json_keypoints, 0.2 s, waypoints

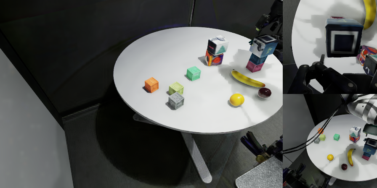R 639 -332 209, 19 -2 -98, 12 99 0, 88. Camera 152 533 657, 65 -24 -72, -42 -90 -9
{"arm": {"points": [615.9, -330.1, 326.6, 632.5, -386.1, 208.7, 645.8, -278.8, 209.2]}}

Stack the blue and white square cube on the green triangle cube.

{"arm": {"points": [599.5, -329.8, 332.0, 617.1, -387.0, 214.8, 631.0, -279.7, 214.5]}}
